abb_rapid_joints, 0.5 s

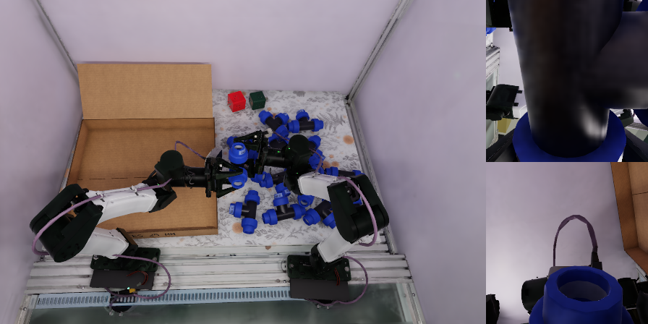R joints 24 93 38 57 -62 105, 283 -16 233, 7 100 1, -23 3 -97, 92. L joints -42 77 29 50 47 -106, 187 -24 253, 3 -100 2, 26 3 97, 55. Camera -182 3 989, 50 -5 -87, 3 -100 7
T_ROB_R: MoveAbsJ [24.5,92.6,37.8,57.2,-62.0,105.1], vmax, fine, tool0;
T_ROB_R: g_MoveTo 92.4;
T_ROB_L: MoveAbsJ [-41.8,76.5,29.0,49.8,46.8,-105.9], vmax, fine, tool0;
T_ROB_L: g_MoveTo 55.0;

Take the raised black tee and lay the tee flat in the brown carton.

T_ROB_R: MoveAbsJ [13.2,88.6,41.0,42.1,-64.2,92.5], vmax, fine, tool0;
T_ROB_R: g_MoveTo 93.0;
T_ROB_L: MoveAbsJ [-29.6,73.3,33.5,35.2,50.4,-101.0], vmax, fine, tool0;
T_ROB_L: g_MoveTo 39.9;
